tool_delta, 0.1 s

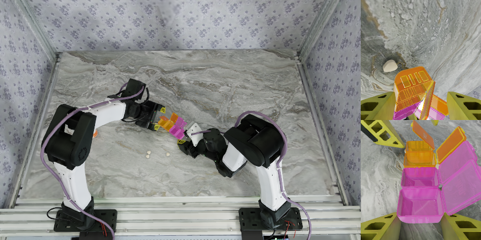R 5 951 468, -70 42 58, 64 0 77, 37. L -87 919 536, 56 80 22, 35 -47 81, 47. Camera 963, -1 87 50, 100 1 0

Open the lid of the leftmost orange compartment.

R500498500504500499463 L488522488496501502499
